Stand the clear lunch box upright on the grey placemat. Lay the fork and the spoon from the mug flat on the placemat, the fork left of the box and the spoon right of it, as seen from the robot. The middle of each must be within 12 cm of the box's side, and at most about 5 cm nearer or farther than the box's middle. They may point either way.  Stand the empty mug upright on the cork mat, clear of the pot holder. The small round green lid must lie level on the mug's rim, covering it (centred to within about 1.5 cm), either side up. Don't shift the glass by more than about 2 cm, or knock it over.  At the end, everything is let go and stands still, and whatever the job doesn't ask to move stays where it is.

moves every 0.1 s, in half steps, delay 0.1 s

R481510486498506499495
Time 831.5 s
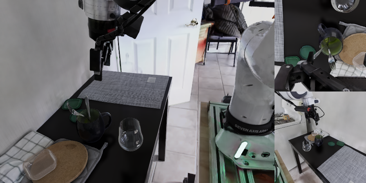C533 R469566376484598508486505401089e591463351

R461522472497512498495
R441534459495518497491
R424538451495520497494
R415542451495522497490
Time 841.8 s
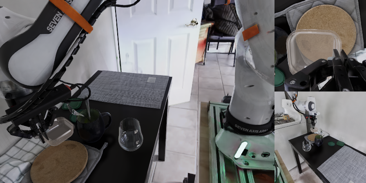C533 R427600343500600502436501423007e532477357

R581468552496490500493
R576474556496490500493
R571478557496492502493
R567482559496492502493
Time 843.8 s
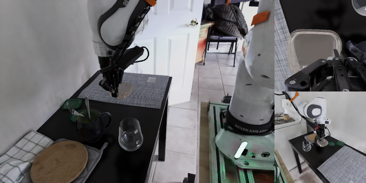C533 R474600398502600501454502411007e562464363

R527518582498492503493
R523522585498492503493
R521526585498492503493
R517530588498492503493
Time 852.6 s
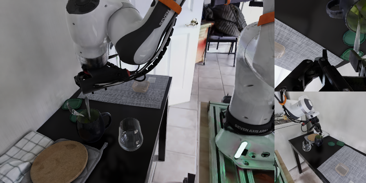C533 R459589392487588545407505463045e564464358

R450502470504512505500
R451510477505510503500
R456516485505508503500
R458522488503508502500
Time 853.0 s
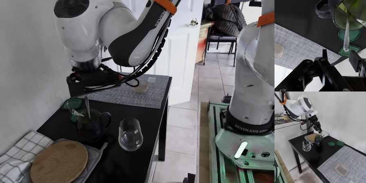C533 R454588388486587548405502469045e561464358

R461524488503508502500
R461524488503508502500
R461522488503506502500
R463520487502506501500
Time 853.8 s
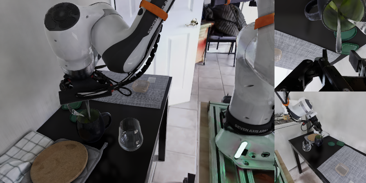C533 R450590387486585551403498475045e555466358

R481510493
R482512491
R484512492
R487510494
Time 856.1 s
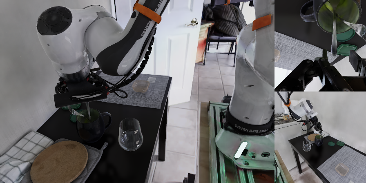C533 R447592386487585551403500476045e552467358

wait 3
R495516509504500500500
R494530517
R491540523506500501500
R488538523508502502500
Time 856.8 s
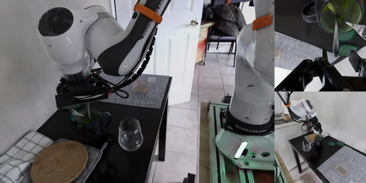C533 R448593387487585551403501475045e552467358

R484540523505502503500
R480536521504502505500
R476532520503500507500
R474530519503500507500
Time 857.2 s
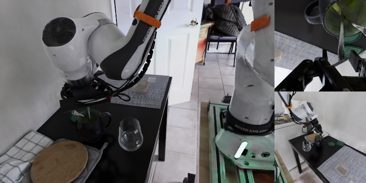C533 R450597389489584553403502476045e549468359

R472528518501500505500
R472528516501500505500
R470524515500500507500
R469522512502500508500
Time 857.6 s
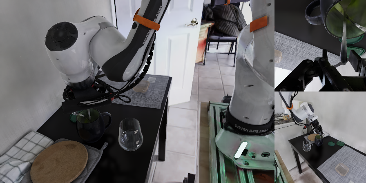C533 R450599390489584553403503476045e548468360

R469518512500500507500
R470516510501500505500
R470516510501500505500
R473516509501500505500
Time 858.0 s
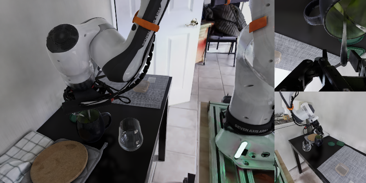C533 R449600391489584553403502476045e547469360

R473516509501500505460
R473514509501500505460
R473512509501500505460
R473512509501500505468
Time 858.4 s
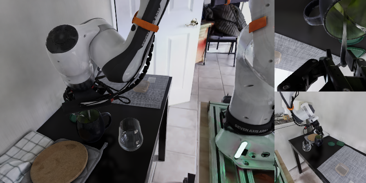C533 R449600391489584553403502477027e546469360

R473512509501500505477
R477512507501500505487
R484512504
R490508501
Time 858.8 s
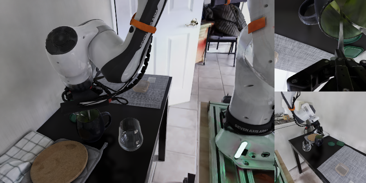C533 R447601392487583554403500476000e544470361

R497504498
hold
R502496497
R502496497
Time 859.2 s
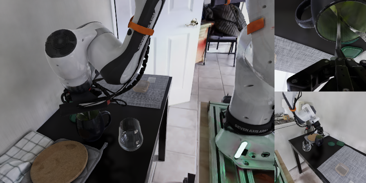C533 R446603392487583554403500477000e543471361

R503496499
R503496499
R503496502
R503496502
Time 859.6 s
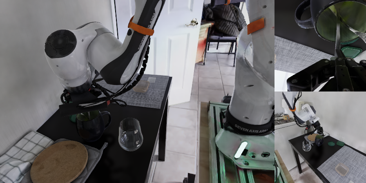C533 R445602392487583554403500476000e543471361

R503496502
R504496500
R503496499
R503496499
R503496499
R504496500
R504498500
R504498500
R505500499
R505500499
R505500499
R504502500
hold
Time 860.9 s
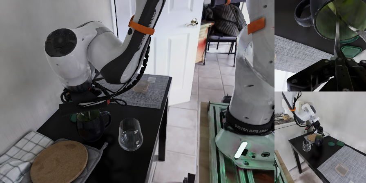C533 R446602392487583554403499477000e543470361

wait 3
R502496497
R501490494
R503484490500500500514
R504478486500500500509
R506474483500500500519
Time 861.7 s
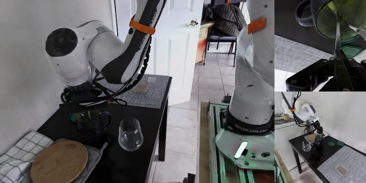C533 R446601392486583554403499476008e544470361

R507470481499500497510
R510472480499502497519
R510472480499500497510
R508480484499500497509
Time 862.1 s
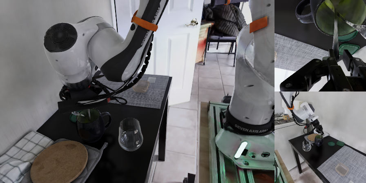C533 R446598390485583554403498476027e547469360

R507486488
R508492491
R507496493
R505496491
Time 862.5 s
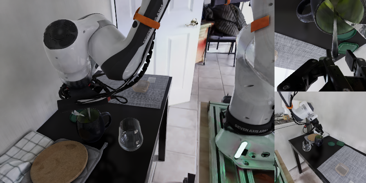C533 R446596389485583554403498476032e548468359

R504496493
R501496494
R499496497
hold
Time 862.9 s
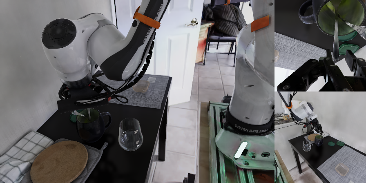C533 R447596388486583554403499476032e549468359

hold
hold
hold
hold
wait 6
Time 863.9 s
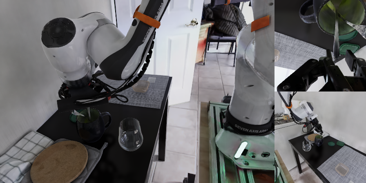C533 R447595388486583554403499476032e549468359

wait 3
R495514509490500497500
R492522516483500494500
R490526520478500494500
R487530518480498497500
R486530512486498501500
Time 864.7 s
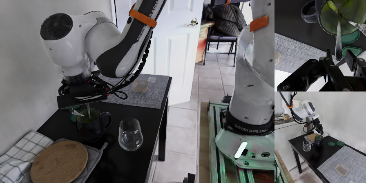C533 R447597391490587549403501477032e548468360

R486530508490498501500
R486528503492498502500
R486526503493498503500
R488522504495498504500
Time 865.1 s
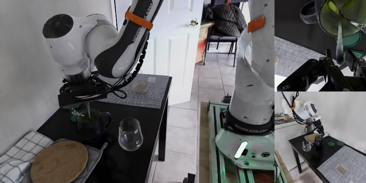C533 R447600392491589545403502477032e546469362

R490518505
R491514504
R489512503
R489510503
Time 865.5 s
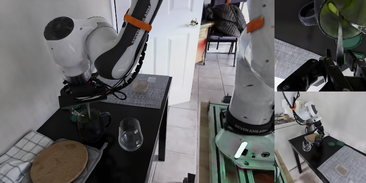C533 R447602392491589545403502477032e545470362

R489510503
R491508504498498503468
R491508504498498503468
R491508504498498503471
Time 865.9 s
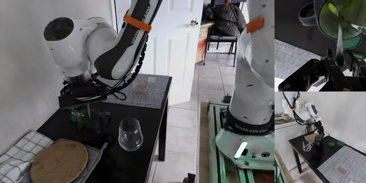C533 R447602392491589544403502477024e544470362

R491508504498498503481
R493508503498498503487
R493506503499498502487
R498504503502500501487
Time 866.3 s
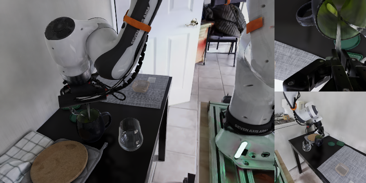C533 R446603393489590543403500476013e544470363

R500504500
R500504500
R500504500
R500504500
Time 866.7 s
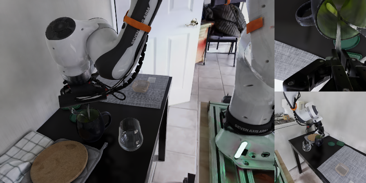C533 R445603393489589543403500475013e544470363

R500504500
R501504498
R503504499
R503504499
R504504498
R504504498
R504504498
R504504498
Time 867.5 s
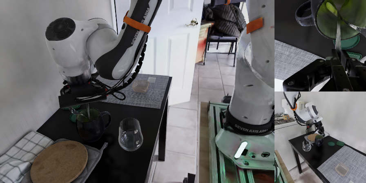C533 R445603393489589544403500475013e544470363

R503484499
R503464499
R502428501
R502394501
R504352505
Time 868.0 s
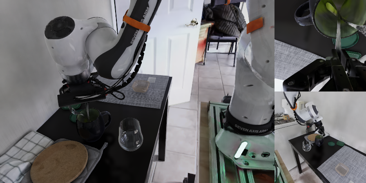C533 R444601394488589544403499476013e545470362

R512324503
R518358497
R528366501498494492490
R535376507494492487490
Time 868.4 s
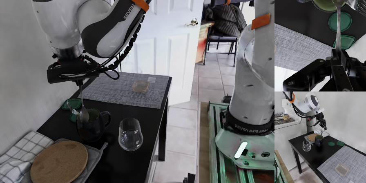C533 R442581396487589545403498477013e554466360

R544406532489488479490
R551430555488484477490
R557464572486482473490
R560486579484480472490
